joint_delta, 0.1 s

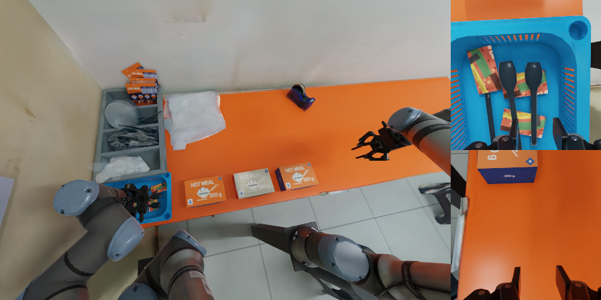R joints -126 -100 -108 -74 106 -128, 340 -626 144, 0 34 -94, 100 0 0, 41. L joints -50 -64 -147 -58 90 134, 279 363 93, 0 0 -100, -100 7 0, 40. Camera 190 88 777, 37 -15 -92, -18 -98 9

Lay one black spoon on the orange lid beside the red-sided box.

R500500500500500500499 L500478479542499504482
